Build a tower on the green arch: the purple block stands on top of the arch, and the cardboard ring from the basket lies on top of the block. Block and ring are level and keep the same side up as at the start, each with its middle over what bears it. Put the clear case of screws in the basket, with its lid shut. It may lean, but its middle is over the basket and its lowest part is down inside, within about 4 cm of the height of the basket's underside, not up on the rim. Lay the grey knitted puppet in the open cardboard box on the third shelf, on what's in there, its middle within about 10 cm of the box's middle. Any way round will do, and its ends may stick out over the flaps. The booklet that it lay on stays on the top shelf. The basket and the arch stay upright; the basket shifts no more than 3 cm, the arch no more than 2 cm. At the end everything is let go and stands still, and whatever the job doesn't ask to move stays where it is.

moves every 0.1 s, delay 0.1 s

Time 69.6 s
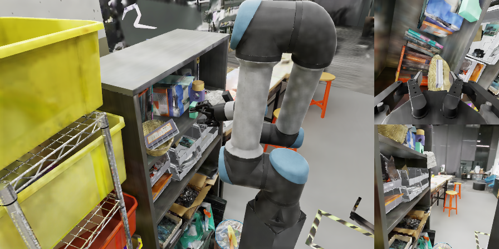C533 R509641487419540542548587511060

R504497502
R502498502
R502499501
hold
hold
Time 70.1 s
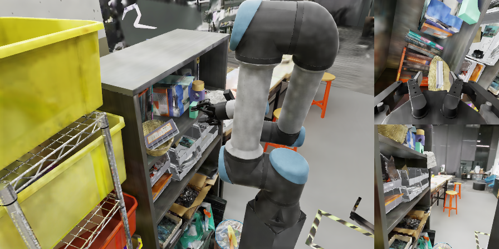C533 R510640488419540543548587511060

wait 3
R500501502
R503502508498500501500
R507503519496501501500
R512505531494502501500
R518507545491503500500
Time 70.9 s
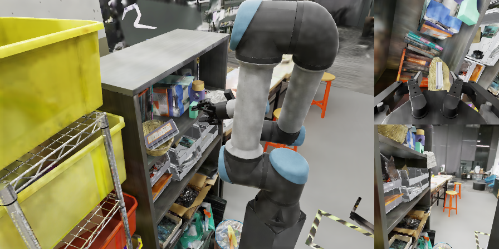C533 R511640490419540543548587510060

R524509559488505500500
R529511571485506500500
R534513582483507500500
R539515591481507500500
R543517599479508500500
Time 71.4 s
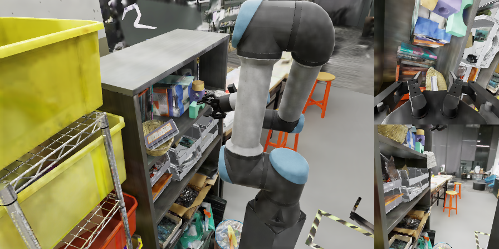C533 R518643508421545541548588496060

R546519604477509500500
R549521608475510500500
R551523610474510499500
R553524610473511499500
R554525609472511499500
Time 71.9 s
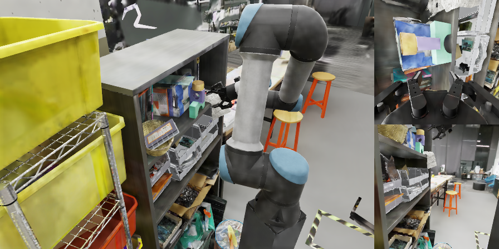C533 R531648539425555537547584472060

R554526606471512499500
R554526602471512498500
R553527596471512498500
R552527590471512497500
R550527582471511497500
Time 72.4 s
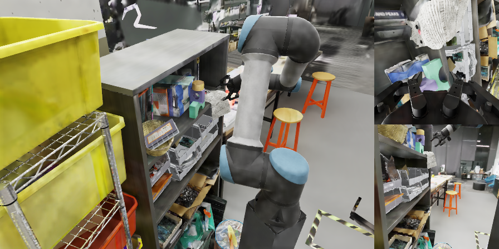C533 R547655571430565528543570443060

R548526575472511497500
R546526566473511497500
R543525558474510496500
R540524549475510496500
R536523541476509496500
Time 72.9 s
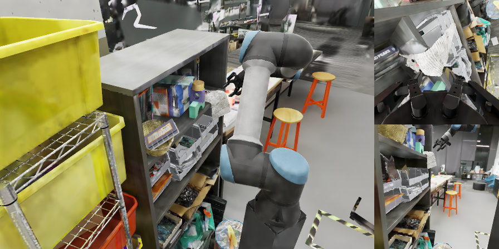C533 R561663594435574516537549421060

R533521533477509496500
R529520527479508496500
R526518520480507496500
R523516515482507497500
R519514511485506497500
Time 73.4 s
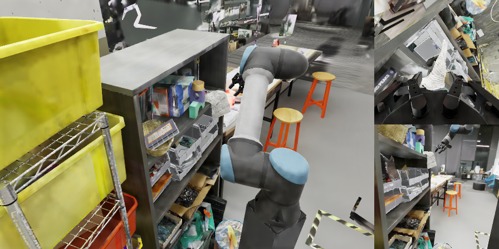C533 R570668604439579504532528409060

R516512507487505497500
R512510505490504498500
R509508503493502498500
R505506501495501499500
R503505500497501499500
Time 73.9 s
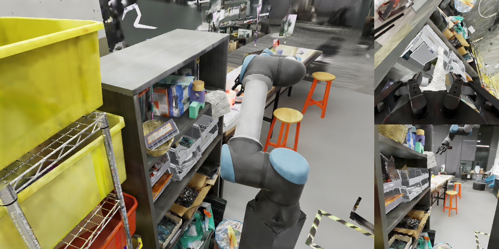C533 R575671607441581497528516405060

R502504500
R501503499
R500503499
R500503499
R500502500
